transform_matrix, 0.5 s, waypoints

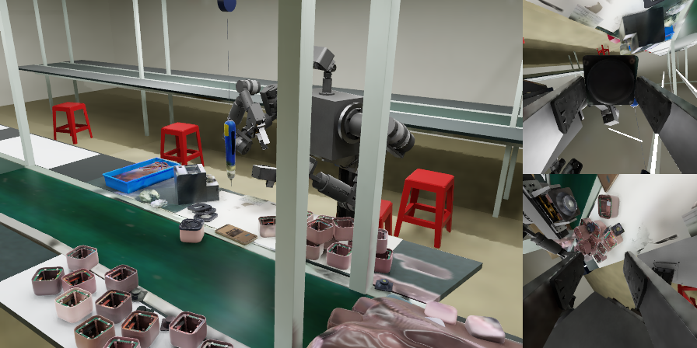R 273 -71 302, 4 70 -71, -30 -67 -68, 42. L 383 85 248, -23 -95 -21, 93 -28 23, 52. Camera 1340 1479 853, -53 -78 -34, -83 56 0
right matrix: 0.952 -0.303 0.043 0.273 -0.244 -0.671 0.700 -0.071 -0.183 -0.677 -0.713 0.302; gripper: 0.042
left matrix: 0.275 0.933 -0.232 0.383 0.143 -0.278 -0.950 0.085 -0.951 0.228 -0.210 0.248; gripper: 0.052

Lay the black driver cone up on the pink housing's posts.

right matrix: 0.939 -0.345 0.006 0.265 -0.258 -0.690 0.677 -0.098 -0.229 -0.637 -0.736 0.298
left matrix: 0.301 0.926 -0.226 0.384 0.227 -0.300 -0.926 0.084 -0.926 0.227 -0.301 0.238; gripper: 0.040
